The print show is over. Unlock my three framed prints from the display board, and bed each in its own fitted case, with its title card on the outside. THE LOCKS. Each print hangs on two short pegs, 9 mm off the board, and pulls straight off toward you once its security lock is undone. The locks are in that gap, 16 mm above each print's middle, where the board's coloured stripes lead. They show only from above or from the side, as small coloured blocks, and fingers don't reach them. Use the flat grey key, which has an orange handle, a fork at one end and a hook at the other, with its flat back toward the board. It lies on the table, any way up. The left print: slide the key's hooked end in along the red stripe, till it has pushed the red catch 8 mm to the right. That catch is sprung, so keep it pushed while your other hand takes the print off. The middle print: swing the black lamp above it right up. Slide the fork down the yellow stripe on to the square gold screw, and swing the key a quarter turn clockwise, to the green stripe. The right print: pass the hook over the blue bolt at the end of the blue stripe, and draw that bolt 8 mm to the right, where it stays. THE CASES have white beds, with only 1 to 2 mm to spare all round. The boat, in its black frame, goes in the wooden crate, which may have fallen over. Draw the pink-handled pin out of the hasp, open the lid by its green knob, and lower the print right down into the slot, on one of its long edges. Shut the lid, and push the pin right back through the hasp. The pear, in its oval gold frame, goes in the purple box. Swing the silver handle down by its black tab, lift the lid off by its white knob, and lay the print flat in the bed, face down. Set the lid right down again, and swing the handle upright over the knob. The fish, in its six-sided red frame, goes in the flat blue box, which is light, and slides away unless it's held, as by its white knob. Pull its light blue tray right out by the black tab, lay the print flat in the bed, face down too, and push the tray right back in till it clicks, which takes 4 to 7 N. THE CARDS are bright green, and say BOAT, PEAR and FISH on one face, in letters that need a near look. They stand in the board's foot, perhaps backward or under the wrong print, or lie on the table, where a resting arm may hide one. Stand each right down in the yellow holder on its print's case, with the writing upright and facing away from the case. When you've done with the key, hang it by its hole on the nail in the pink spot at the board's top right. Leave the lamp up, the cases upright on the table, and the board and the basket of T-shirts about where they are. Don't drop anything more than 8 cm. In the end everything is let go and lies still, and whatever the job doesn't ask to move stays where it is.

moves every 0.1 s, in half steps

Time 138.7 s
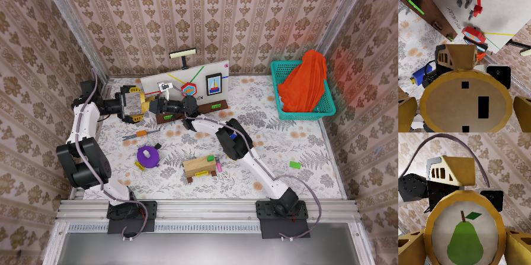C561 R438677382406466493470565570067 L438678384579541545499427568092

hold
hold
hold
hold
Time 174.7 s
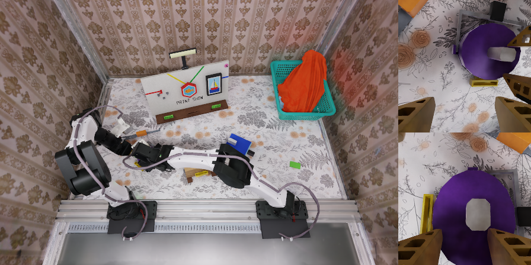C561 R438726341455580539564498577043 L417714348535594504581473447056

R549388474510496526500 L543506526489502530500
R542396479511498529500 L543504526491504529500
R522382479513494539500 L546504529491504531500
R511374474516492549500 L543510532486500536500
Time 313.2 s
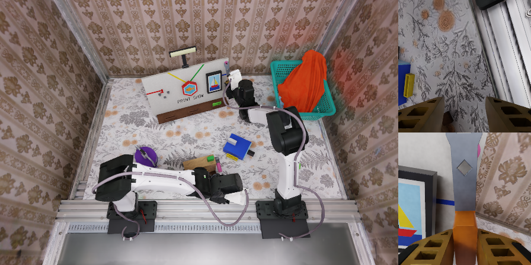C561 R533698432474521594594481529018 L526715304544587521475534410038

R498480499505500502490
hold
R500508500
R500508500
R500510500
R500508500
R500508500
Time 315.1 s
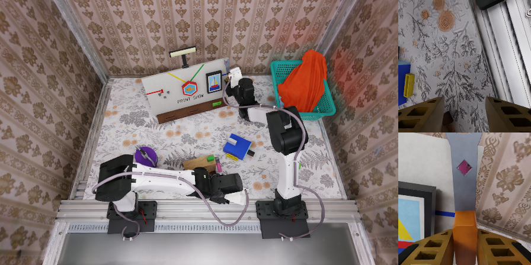C561 R533696433474518595594481529018 L526715304544587521475534410038

R496510514
R496508514
R496508514
R496508514
R498510510
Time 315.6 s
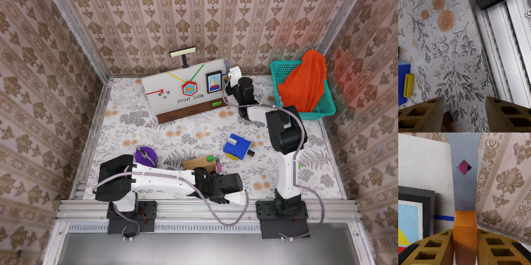C561 R532696435474517595594482529018 L526715304544587521475534410038

R500512504
R500512500495500498490
R500510500
R500506500
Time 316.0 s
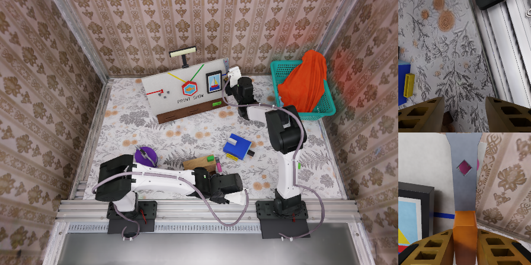C561 R532697435474519595594481529018 L526715304544587521475534410038

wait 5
R502496495
R503494488
R505494483
R507492479
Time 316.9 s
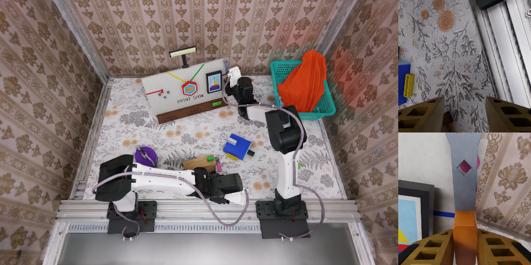C561 R532698435474520595594481529018 L526715304544587521475534410038

R507492475
R506488476
R506478481
R505468485505502502490
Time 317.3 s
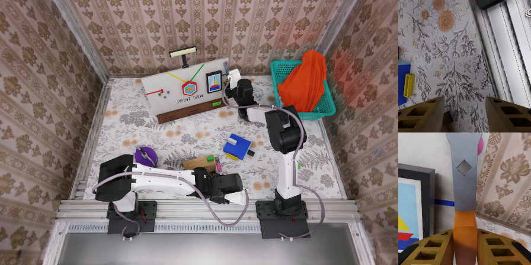C561 R533701434475523594594481530018 L526715304544587521475534410038

R505468485505502502490
R505468485505500502490
R506468485505502502490
R505466489507502503490
R502468495507500503490
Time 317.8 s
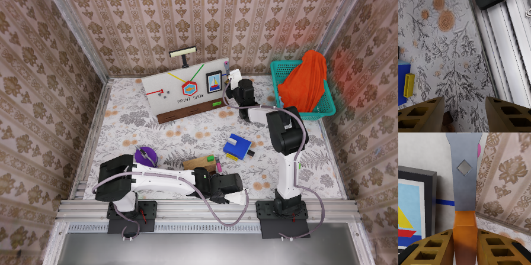C561 R533699432475522594594481530018 L526715304544587521475534410038

R503478497505502502490
R503490499
R500500500
hold
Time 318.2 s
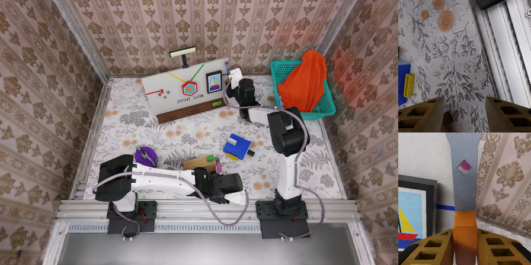C561 R533697432474521594594481529018 L526715304544587521475534410038

hold
hold
hold
hold
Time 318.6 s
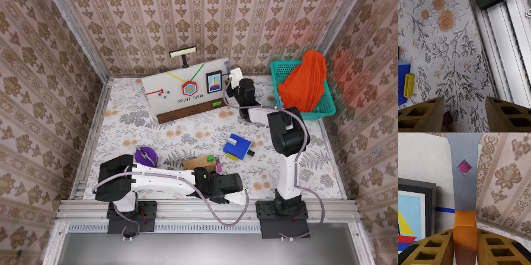C561 R533696432475519595594481529018 L526715304544587521475534410038

R500504500
R500506500
R499504502
R498502504
R496504509
R495506515
R493508521
R491508525
R491512525
R494524519
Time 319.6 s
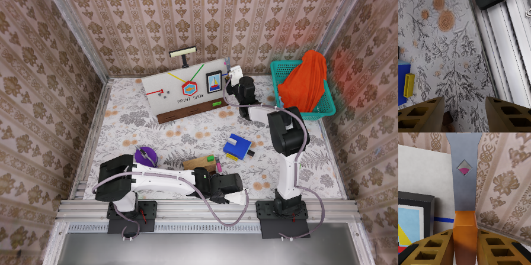C561 R533693433475517595594481528018 L526715304544587521475534410038

R496532514495498498490
R496530514495498498490
R494528513495498498490
R491528511495498498490
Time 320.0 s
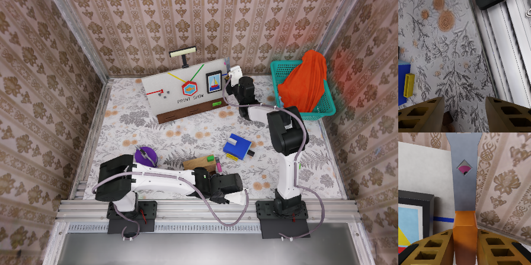C561 R533695434475517595594481528018 L526715304544587521475534410038

R493526510495498498490
R496516505
R499504502
hold
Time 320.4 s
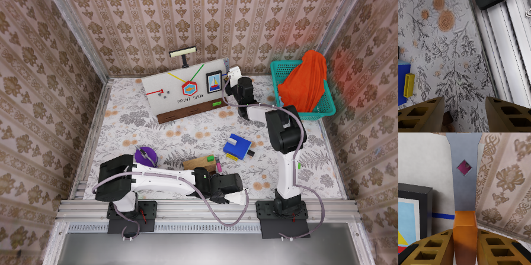C561 R532697435475519595594481528018 L526715304544587521475534410038

hold
R498504499
hold
hold
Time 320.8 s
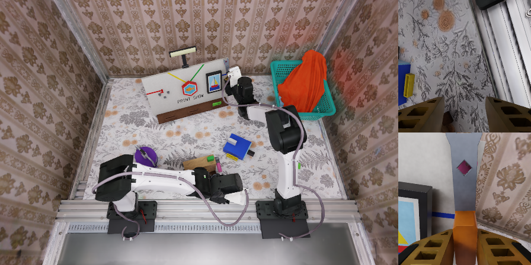C561 R532697435475520595594481528018 L526715304544587521475534410038

hold
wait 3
R498500504
R496504509498500499490
R496504509
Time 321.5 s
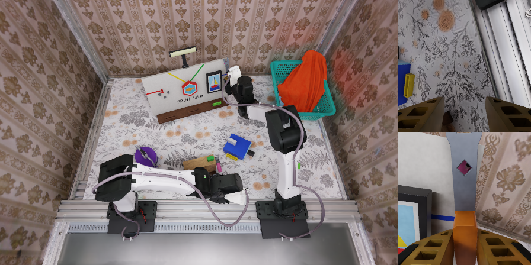C561 R532696436475519595594481528018 L526715304544587521475534410038

R498510505
R500516500
R500518500
R500516500
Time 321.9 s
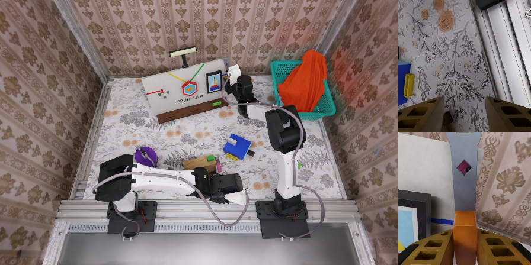C561 R532696436475519595594481528018 L526715304544587521475534410038

R500516500
R500512500
R500508500
R500508500
R500508500
R500508500
R500508500
R500508500
R502506501
R502506501
R500506500
R500506500
R501504492
R504502486
R505500483
R508498477
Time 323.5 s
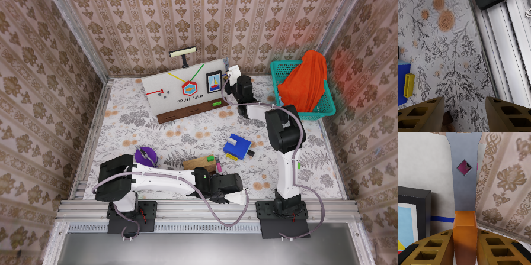C561 R532698436475520595594481529018 L526715304544587521475534410038

R510498472
R509486469
R510470474
R506456481507500503490
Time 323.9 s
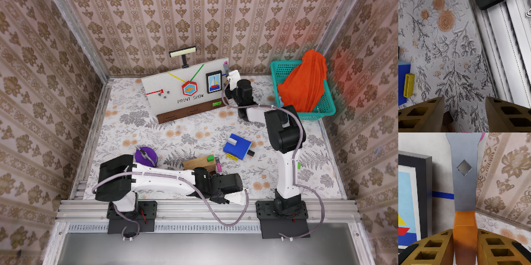C561 R533704434476526594594481530018 L526715304544587521475534410038

R506446485509500504490
R506442487511500505490
R504440486512500503490
R504440486512500503490
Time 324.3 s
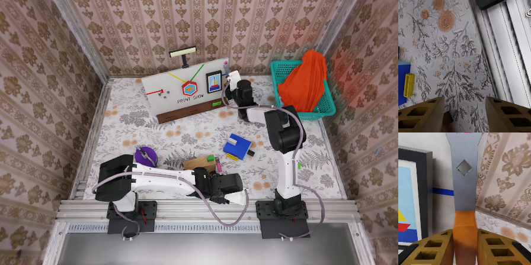C561 R533704433476526593594481530018 L526715304544587521475534410038

R503440488512500503490
R502442495512500503490
R501458498509500504490
R500484500
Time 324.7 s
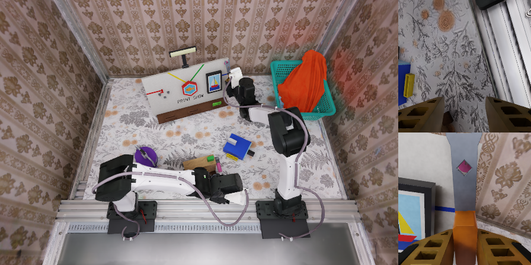C561 R534696432475521595594481529018 L526715304544587521475534410038

hold
R499506502
R499506502
R499506502
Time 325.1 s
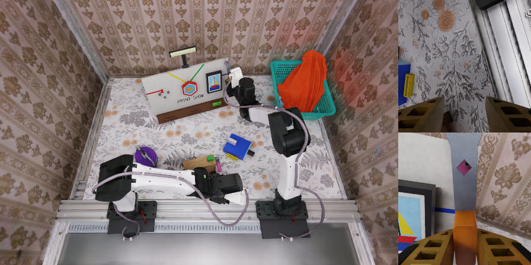C561 R534695432475521595594481529018 L526715304544587521475534410038

R499506502
R500508500
R500510500
R500510500
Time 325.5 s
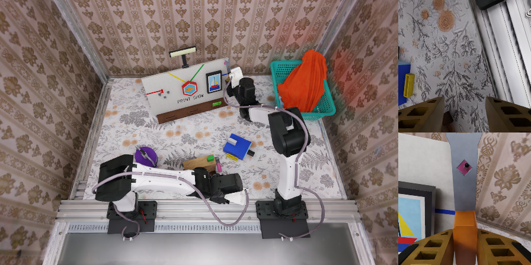C561 R534695432475520595594481528018 L526715304544587521475534410038

R500510500
R500508500
R497510503
R496512505
R495514511
R495514517500500500490
R495516522
R493510525
R494496524
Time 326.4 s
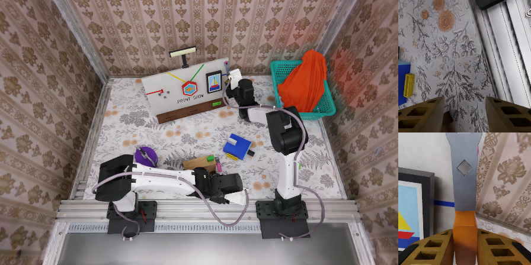C561 R533699433475522594594481529018 L526715304544587521475534410038

R494486519
R493486516
R494488515
R494488515
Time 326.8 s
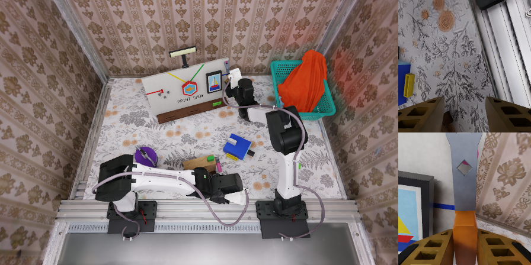C561 R533699434475521595594481529018 L526715304544587521475534410038

R496490514
R497494512
R498500505
hold
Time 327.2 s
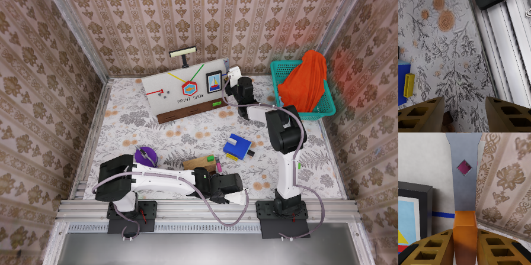C561 R532697435475520595594481528018 L526715304544587521475534410038

hold
hold
hold
R499502506
R500506511
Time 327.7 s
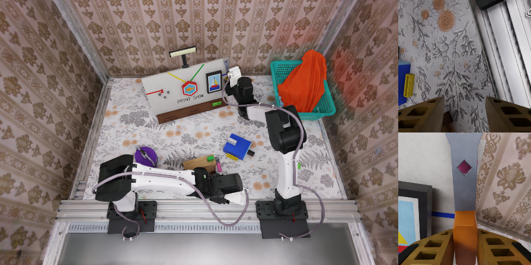C561 R532697436475519595594481528018 L526715304544587521475534410038

R498506510
R498508504
R498504499
R500506500
R500504500
R500504500
R500506500
R500504500
R500504500
R498504499
R498504499
R500504500
R500504500
R500504500
R501502492
R504500486
R504498482
R506496476
R509496471
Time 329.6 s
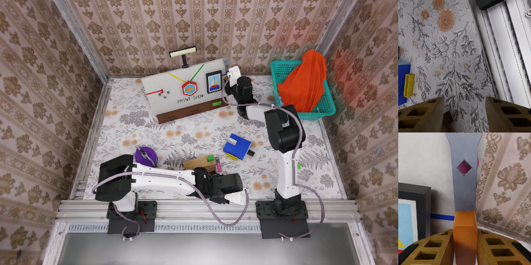C561 R532699436475520595594481529018 L526715304544587521475534410038

R510492467
R509480469
R507466475
R507456479508500501490
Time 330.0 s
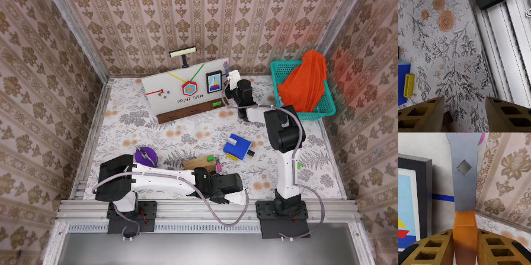C561 R533703434475524594594481529018 L526715304544587521475534410038

R506452481508500501490
R505450483510500502490
R505450483509500504490
R505450483509500504490
R506450487510500502490
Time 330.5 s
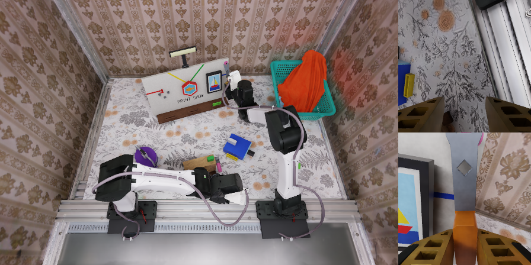C561 R533701433475523594594481529018 L526715304544587521475534410038

R503456493510500502490
R502474496505500502490
R500494500
R500506500
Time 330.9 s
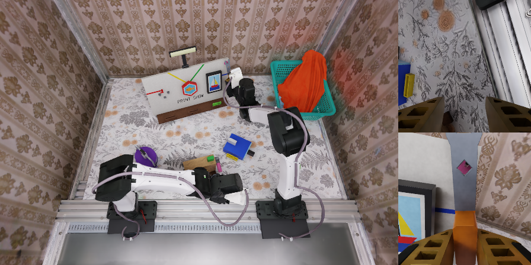C561 R533696432475519595594481529018 L526715304544587521475534410038

R500508500
R500508500
R500508500
R500506500
R500506500
R500506500
R499504502
R499504502
hold
R498502504
R498502505
R496502509
R496502514
R496504518
R495506522
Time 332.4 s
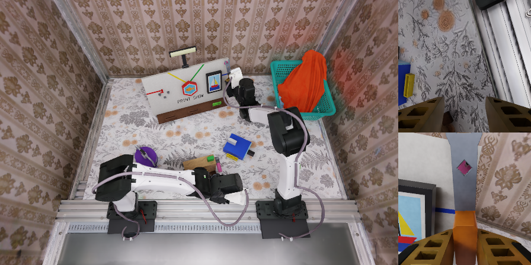C561 R533695432475519595594481529018 L526715304544587521475534410038

R493510525
R493518521
R493522516
R494518513
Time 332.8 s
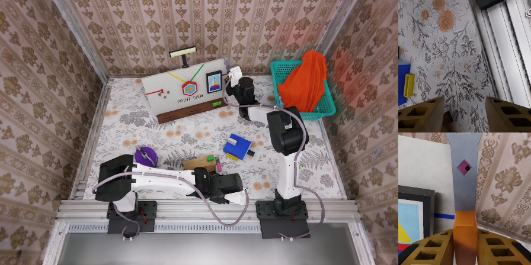C561 R533695434475518595594482528018 L526715304544587521475534410038

R497516512
R497514512
R497516512
R496516509
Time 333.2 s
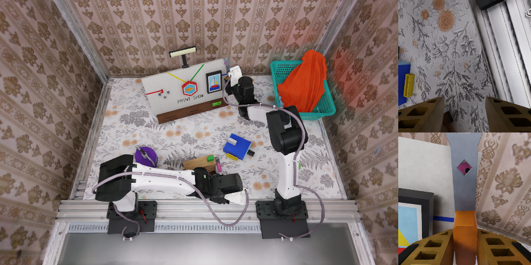C561 R532695435475518595594482528018 L526715304544587521475534410038

R498516504
R500514500
R500508500
hold
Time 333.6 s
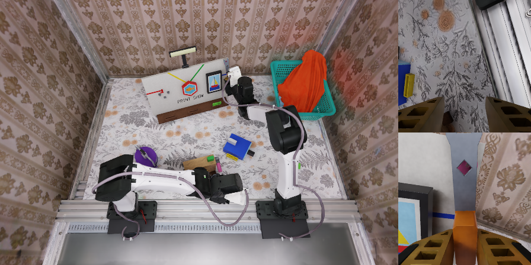C561 R532697435475520595594481529018 L526715304544587521475534410038

hold
hold
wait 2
R499502506
R498504510
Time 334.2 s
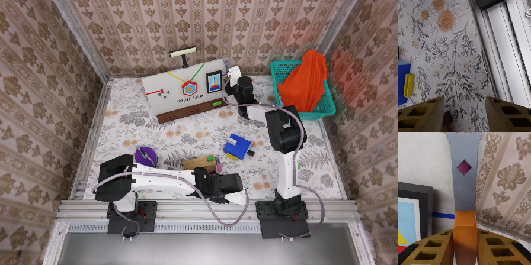C561 R532697436475520595594481529018 L526715304544587521475534410038

R498504510
R498504504
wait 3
R502498495
R505496489
R505496483
R506494476
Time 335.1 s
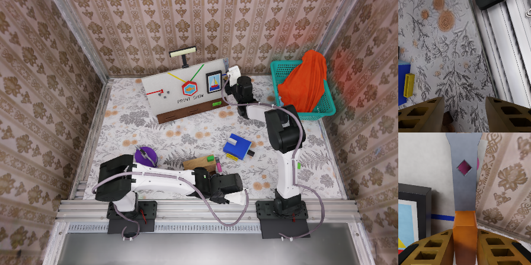C561 R532698436475520595594481529018 L526715304544587521475534410038

R508492473
R509488469
R509472471
R506460476506500501490
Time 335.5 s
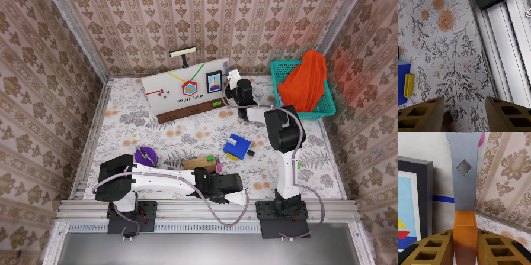C561 R533703434475524594594481530018 L526715304544587521475534410038

R506452481510500502490
R505448485510500502490
R505452483510500502490
R505452485510500502490
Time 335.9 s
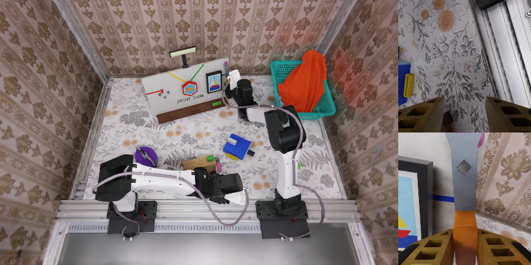C561 R533702434475524594594481530018 L526715304544587521475534410038

R505452485510500502490
R505452489510500502490
R502460495510500502490
R501478498505500502490
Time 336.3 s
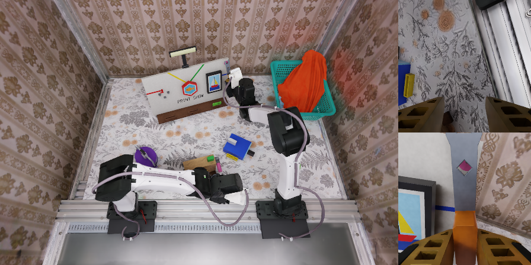C561 R533696432475520595594481529018 L526715304544587521475534410038

hold
R500508500
R500506500
R500504500
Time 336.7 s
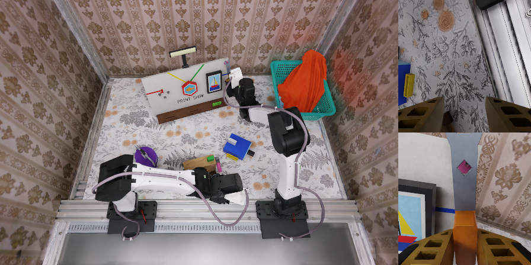C561 R533696432475520595594481529018 L526715304544587521475534410038

hold
R500504500
R500504500
R500504500
R500504500
R500504500
R502504505500498500490
R504502511498494499490
R502502514498492499490
R501500518498492499490
R501502522499494497490
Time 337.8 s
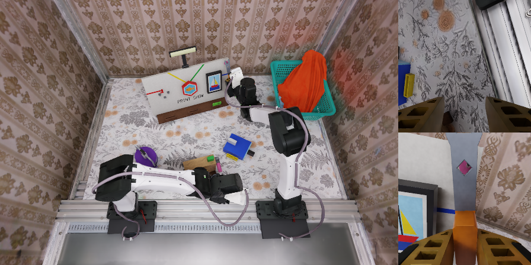C561 R533695432472519594593482532018 L526715304544587521475534410038

R498502525
R493510525
R492522527495498496490
R497532523493498495490
